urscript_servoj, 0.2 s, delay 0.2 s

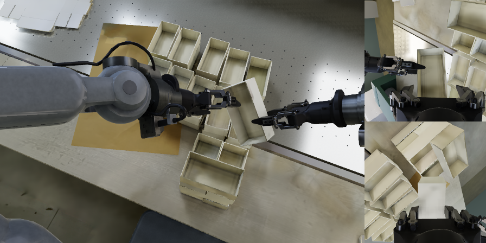R joints 75 60 -130 85 -62 25 60, 489 -49 302, -8 76 -64, -78 35 51, 51. L joints 80 50 -59 -126 -17 -6 16, 451 42 353, 48 -56 -67, -14 71 -69, 89. Camera 115 7 967, 39 16 -90, 38 -92 0
servoj([1.3107, 1.0417, -2.2740, 1.4840, -1.0870, 0.4296, 1.0449]) # right
rq_move(110) # right
servoj([1.3940, 0.8724, -1.0319, -2.2003, -0.2982, -0.0964, 0.2799]) # left
rq_move(1) # left

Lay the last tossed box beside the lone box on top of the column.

servoj([1.3178, 1.0343, -2.2656, 1.5078, -1.0565, 0.4354, 1.0187]) # right
rq_move(120) # right
servoj([1.4402, 0.8775, -1.0658, -2.1854, -0.3072, -0.0666, 0.2877]) # left
rq_move(0) # left
